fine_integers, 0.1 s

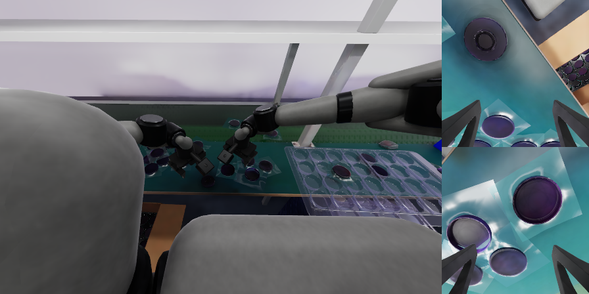R 439 -8 74, 0 1 -100, 66 75 1, 75. L 375 180 89, -1 0 -100, -77 64 1, 70. Base. Camera 62 62 527, 70 1 -71, 1 -100 0
43937,-793,7358,11024,29411,126,7465,37502,18009,8880,13368,-28326,-115,7010,0,0,0

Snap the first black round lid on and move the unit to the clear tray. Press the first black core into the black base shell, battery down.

44625,-6313,7584,11527,29319,-7,7524,37635,13986,8232,13324,-28483,1,7038,0,0,-5
